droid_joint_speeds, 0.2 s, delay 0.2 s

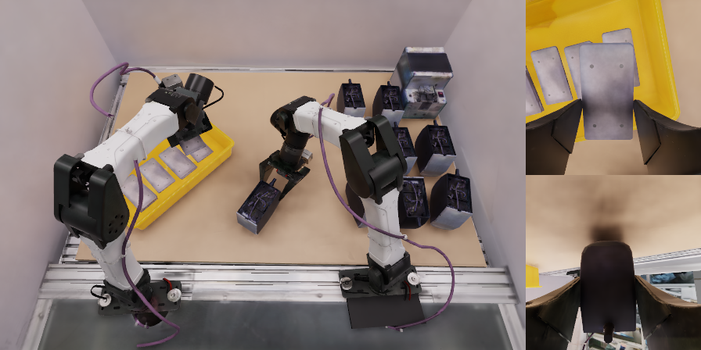R joints 28 123 92 -72 -27 65, 251 -48 64, -40 30 -87, -63 -78 2, 61. L joints -27 106 90 -50 -32 -47, 403 180 143, 55 32 -78, 47 -88 -3, 60. Camera -117 -5 842, 47 -2 -88, -6 -100 -1

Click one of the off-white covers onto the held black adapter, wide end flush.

[0.00, 0.00, 0.00, 0.00, 0.00, 0.00, 0.54, -0.55, -0.62, -0.41, -0.09, 0.22, 0.36, 0.54]
